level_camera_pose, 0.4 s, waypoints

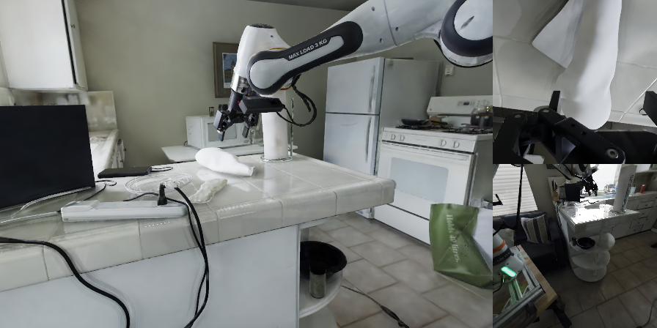R -48 117 902, -27 88 39, -81 1 -58, 87. Camera 234, -1 22 98, 100 3 0
R488529475473588539419501442087

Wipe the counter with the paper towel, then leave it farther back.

R489527475472588537420500440087
